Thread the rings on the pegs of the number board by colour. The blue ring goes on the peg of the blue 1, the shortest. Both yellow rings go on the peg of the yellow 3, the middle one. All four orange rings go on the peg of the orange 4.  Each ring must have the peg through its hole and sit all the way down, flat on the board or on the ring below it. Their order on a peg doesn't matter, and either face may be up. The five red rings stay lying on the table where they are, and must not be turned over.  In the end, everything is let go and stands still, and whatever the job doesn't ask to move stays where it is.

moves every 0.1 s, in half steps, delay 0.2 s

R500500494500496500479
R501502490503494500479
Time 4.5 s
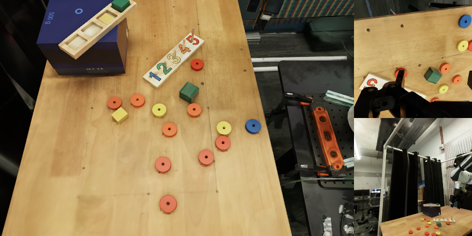C564 R540598354485595472495471404083e655494330

R506514463508476500481
R509528438514460500491
R516552400523436500500
R519572374530420502500
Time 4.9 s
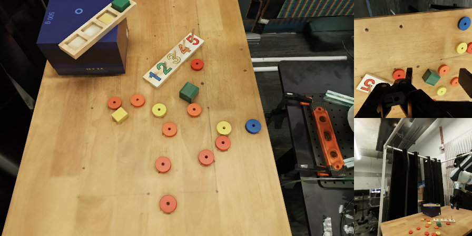C564 R541599352487595473500473404062e655494329

R520592356534406503500
R522606349537400503500
R520616364534406503500
R516622380530414502500
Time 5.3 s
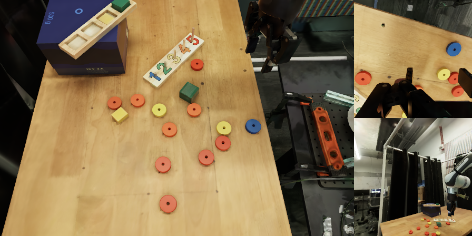C564 R544609332497599483537485408062e652494329

R510616417521436502500
R503608446516454501500
R496588476508472503500
R492572494504484501500
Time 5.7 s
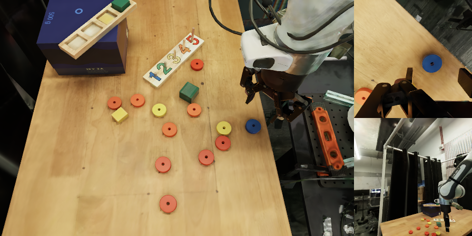C564 R547627314501600497570497429062e643493326

R490548501501490501500
R490532501501494501500
R489520500
R489514500
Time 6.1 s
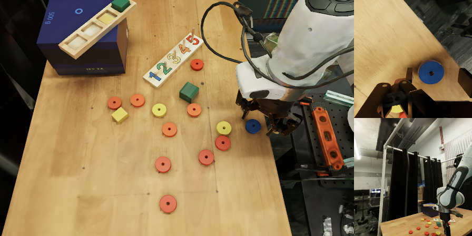C564 R548637312502600500576498435062e633493324

R489508500
R490504499
R490500499
R490498499
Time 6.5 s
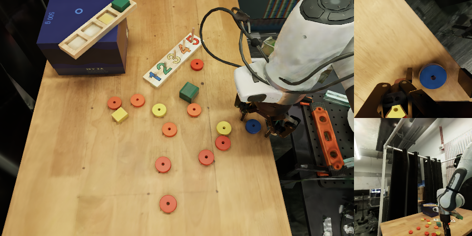C564 R548640312502600500576498435062e630493323

R490498499
R490498499
R490498499
R493500499
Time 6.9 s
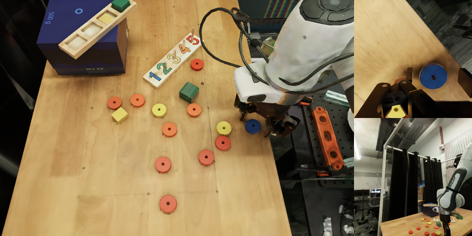C564 R547640312502600500576499435062e630493323

R494500500
hold
hold
hold
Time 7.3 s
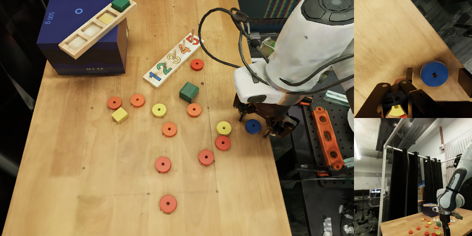C564 R547640311501600500577499436062e629493323

hold
hold
hold
hold
hold
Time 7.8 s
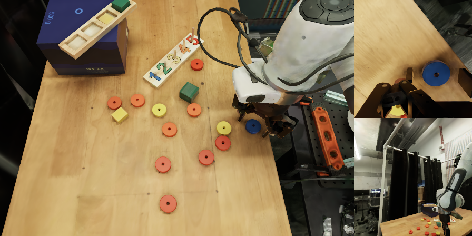C564 R546640312501600500577500436062e629493323

R503500500500500500460
R503500500500500500460
R503500500500500500460
R503500500500500500460
R503500500500500500460
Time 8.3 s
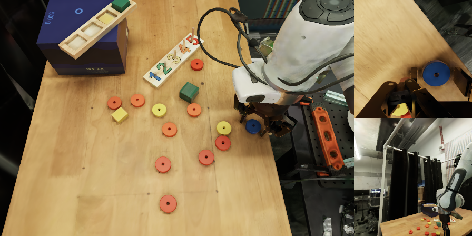C564 R546640312501600500577500436047e629493323

R503500500500500500464
R503500500500500500464
R503500500500500500464
hold
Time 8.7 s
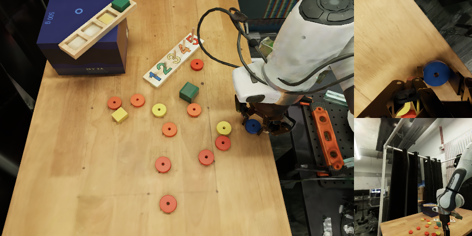C564 R546640312501600500577500436036e629493323

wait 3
R503490503
R503480503
R489458514
R474438523
R442426538
R415424553
R382444572
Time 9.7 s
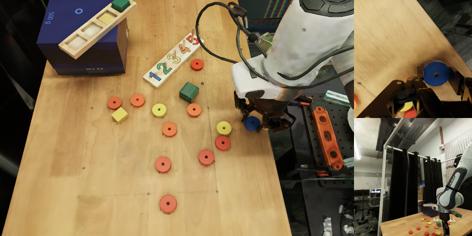C564 R544636313500600500577500436036e631493324

R362468586
R343490597
R330508601500500494490
R324516595499500493490
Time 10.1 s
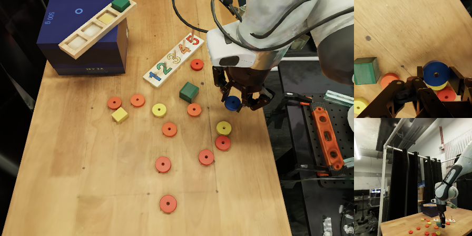C564 R529626323497600500577502436036e627494325

R323518591499498493490
R336516581499498493490
R347514573497498494490
R374512555496500496490
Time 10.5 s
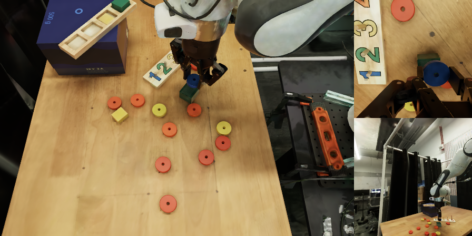C564 R507626338498600502577503436036e609499324

R395510542494500494490
R424510525493500496490
R445508512494500497490
R465518501494500497490
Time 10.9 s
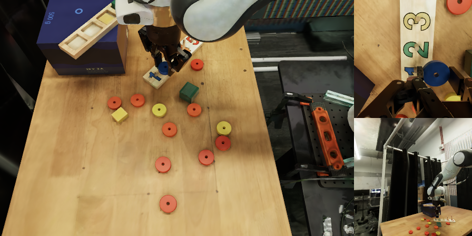C564 R490628348499600503578502437036e595506325

R479526496493500499490
R487528493493502499490
R487528493493502499490
R484518493493502501490
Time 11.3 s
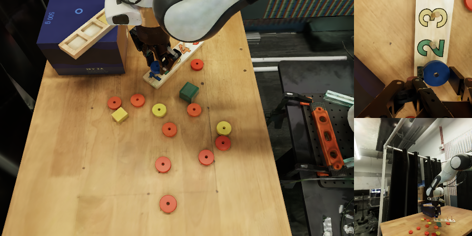C564 R486630350500600503578502437036e590509325

R482510493493502501490
R482504493493502501490
R483502494493500501490
R484500493493500501490
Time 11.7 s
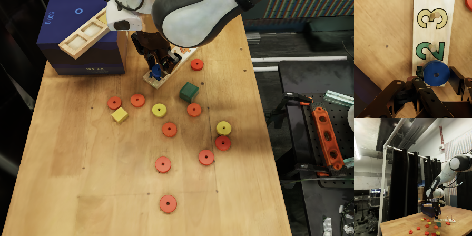C564 R487633350501600503578501437036e589511325

R484502493493502501490
R487502493493502501490
R492502494
R499502496
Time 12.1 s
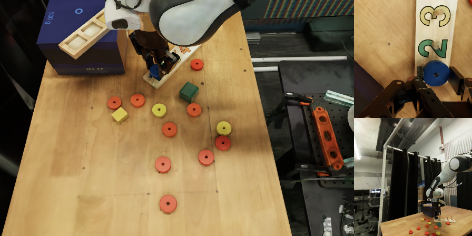C564 R485633349500600501577501437036e588511325

R500500497
R503498497
R503498497
R504498499
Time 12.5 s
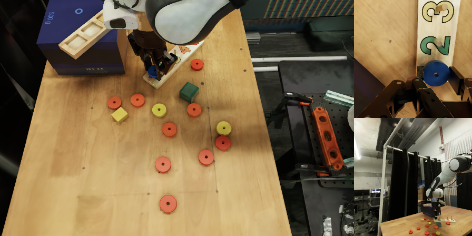C564 R484633349500600500577500436036e587512326

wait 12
R501498501
R501500501
hold
hold
R501502501
hold
hold
R500504500
hold
hold
R499504501
R497504500
R497504500
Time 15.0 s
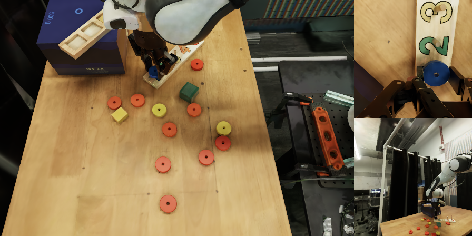C564 R485634349501600499577499436036e587512326

R497504500
R497506500
R497506500
R496506501
R496506501
R496508501
R496512501
R497514500
R497514500
R497512500
R497512500
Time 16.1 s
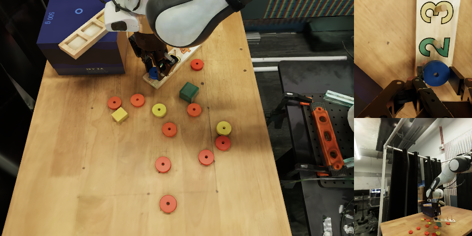C564 R485635349501600499577499436036e587512326

R497508500
R496506499
R496504499
R496502499
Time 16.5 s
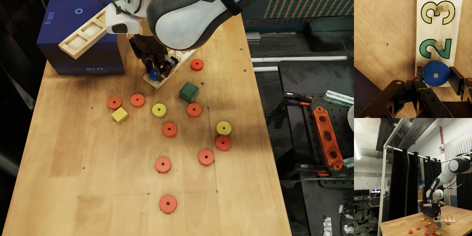C564 R485636349501600500577499436036e586513326

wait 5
R499502499500498500526
R499500499500500500526
R499500499500500500526
R499500499500500500519
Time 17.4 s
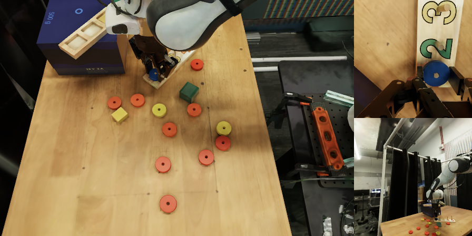C564 R485637349500600500577499437039e586513326

R497500500500500500511
hold
hold
hold
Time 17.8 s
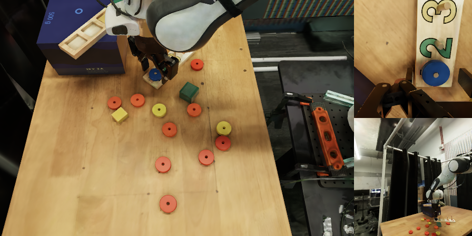C564 R485637349500600499578499437062e586513326

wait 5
R506490500
R507480499
R516460493
R526440486
R548432466501496499500
R571432449
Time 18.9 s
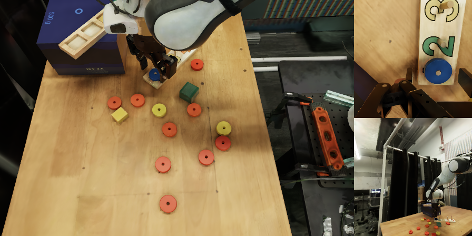C564 R484635349499600500577500437062e586512326

R605452421503492497500
R632470403501492496500
R657482386503490497500
R670488379504490499500
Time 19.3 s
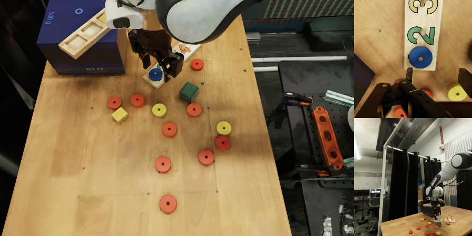C564 R489628342499600499580500439062e593507325

R673488382504490501500
R672488386503490503500
R652490406503492503500
R633494424503492503500
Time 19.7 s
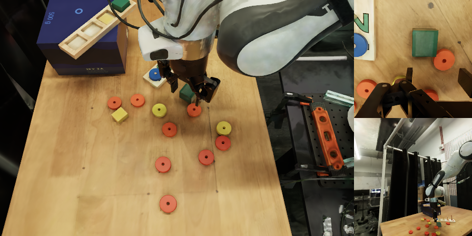C564 R507628324502600499583498444062e607500322

R601516451503496503500
R575538471
R551554489
R535564496
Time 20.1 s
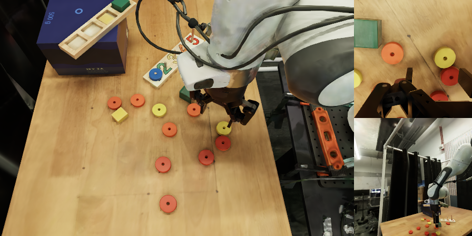C564 R523628311502600498586498448062e618496321

R524554499
R517542497
R513530496
R513520493
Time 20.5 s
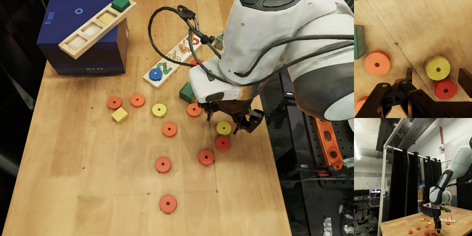C564 R527636311501600499586499448062e617496321

R513512493
R513508493
R513506493
R514504494
